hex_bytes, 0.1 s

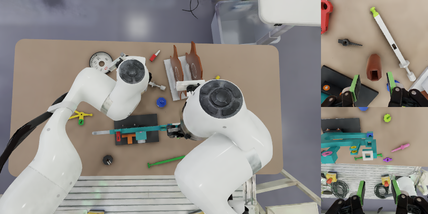R 126 689 -24, 2 98 -20, 100 0 9, 48. L -41 930 142, -1 100 0, 72 0 69, 48. Camera 1020, 6 99 8, 100 -6 0

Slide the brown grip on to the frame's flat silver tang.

80080080080080080066A80480484680080080067D
